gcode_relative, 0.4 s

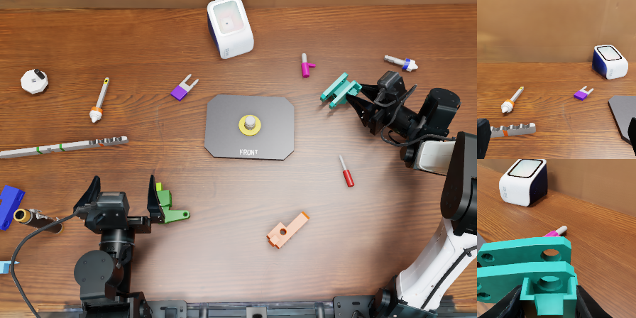R 471 -236 68, 71 65 -27, 68 -73 1, 34. L 244 248 178, 100 -1 -10, -1 -100 -1, 98. Camera 49 44 896, 31 -1 -95, -2 -100 0

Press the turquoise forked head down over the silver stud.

T1 G91 G1 X0.2 Y0.0 Z-0.2 A-0.4 B0.0 C0.0 S0.0
